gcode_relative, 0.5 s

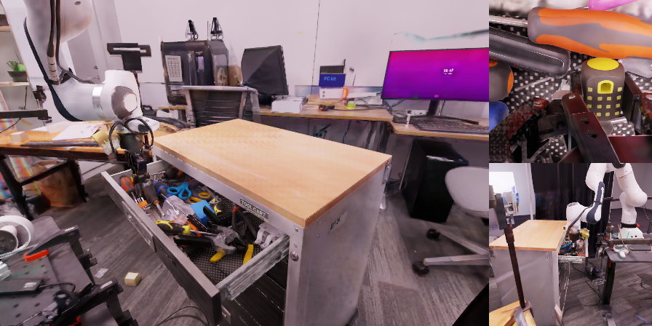R 443 303 -93, -2 0 -100, 4 100 0, 29. Camera 181 -481 280, 64 65 -40, 71 -71 -2

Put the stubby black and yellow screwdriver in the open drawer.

G91 G1 X-0.4 Y0.1 Z-0.5 A0.0 B0.0 C0.0 S0.0
